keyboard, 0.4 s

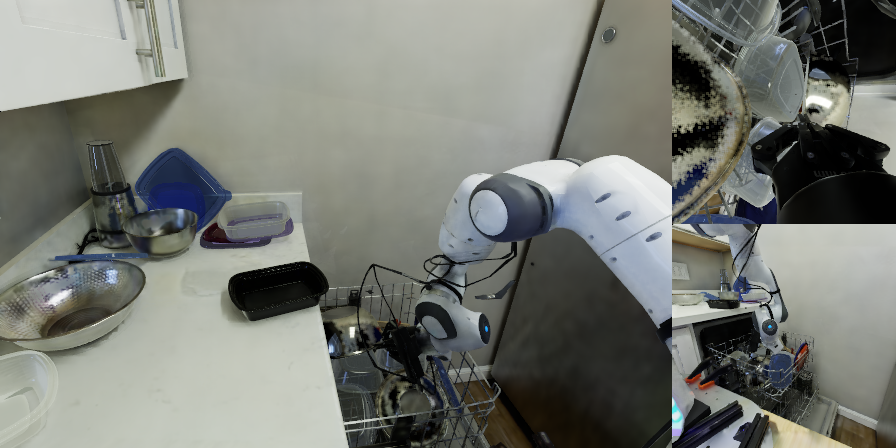R 163 767 805, -60 63 48, -39 -76 51, 3. Camera 516, 2 42 91, 100 -4 0

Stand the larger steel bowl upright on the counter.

> d20 r76 k2 x3
